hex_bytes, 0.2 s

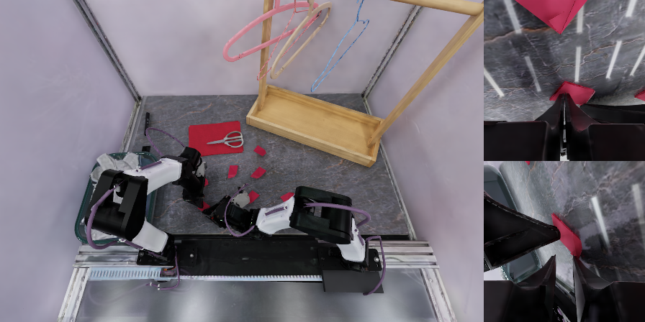R -148 835 255, -62 57 54, 46 82 -34, 17. L -179 842 291, 20 98 -3, 98 -20 -3, 0. Camera 857, -2 87 49, 100 3 0

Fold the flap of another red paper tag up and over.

7F56D47708757EE837CD680781B7D97DE8047FBFFF
